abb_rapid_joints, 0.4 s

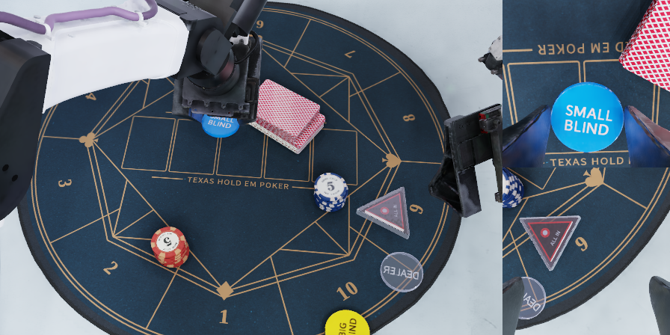R joints 8 66 38 -16 -20 -10, 291 -210 119, 62 44 -65, 50 -86 -11, 86. L joints -32 119 87 -29 -14 -24, 416 76 54, 52 -5 -85, -8 -100 1, 49. Camera -127 16 731, 56 2 -83, 4 -100 0
T_ROB_R: MoveAbsJ [8.2,65.9,37.9,-16.3,-20.5,-10.2], vmax, fine, tool0;
T_ROB_R: g_MoveTo 85.8;
T_ROB_L: MoveAbsJ [-32.3,119.2,86.8,-29.5,-13.9,-23.6], vmax, fine, tool0;
T_ROB_L: g_MoveTo 48.8;

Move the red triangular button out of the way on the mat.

T_ROB_R: MoveAbsJ [11.2,72.1,41.9,-15.7,-25.0,-19.6], vmax, fine, tool0;
T_ROB_L: MoveAbsJ [-25.0,121.4,93.6,-27.8,-8.3,-12.7], vmax, fine, tool0;
T_ROB_L: g_MoveTo 7.4;
